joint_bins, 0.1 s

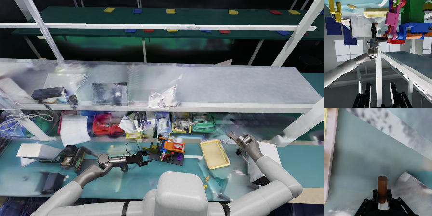R joints 99 68 -125 -78 53 58 21, 432 -553 66, 11 -30 -95, 44 -84 32, 17. L joints -106 94 129 -120 112 12 47, 304 136 272, 22 -96 -20, 97 22 0, 37. Camera -52 57 1192, 63 0 -77, 2 -100 1

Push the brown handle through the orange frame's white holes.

126 127 128 117 122 134 108 1 128 128 128 128 128 128 128 138
